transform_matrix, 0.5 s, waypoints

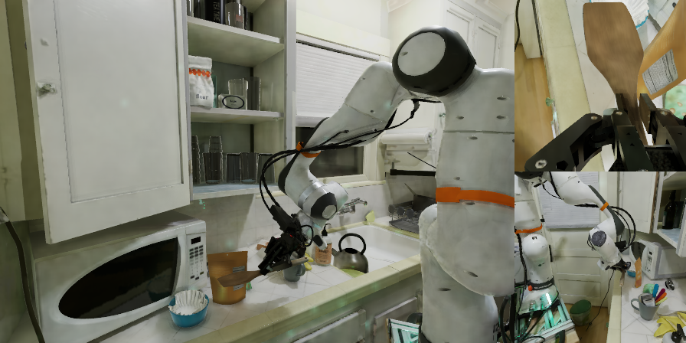R 447 -141 144, 62 27 -73, 60 -77 22, 20. Camera 170 557 519, 39 -92 -9, -92 -39 0
matrix: 0.500 0.600 0.624 0.447 0.579 -0.768 0.274 -0.141 0.644 0.224 -0.732 0.144; gripper: 0.020

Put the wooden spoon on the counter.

matrix: 0.419 0.585 0.694 0.464 0.609 -0.748 0.264 -0.157 0.674 0.312 -0.670 0.030; gripper: 0.000
